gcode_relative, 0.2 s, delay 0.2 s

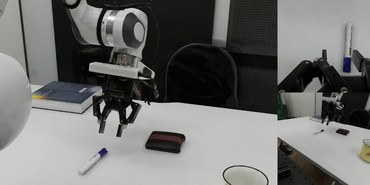R 543 36 90, -49 4 -87, -2 100 5, 45. Camera -232 -335 525, 88 33 -35, 35 -94 0

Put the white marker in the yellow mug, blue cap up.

G91 G1 X0.6 Y0.3 Z-0.2 A0.0 B0.0 C-0.2 S45.0
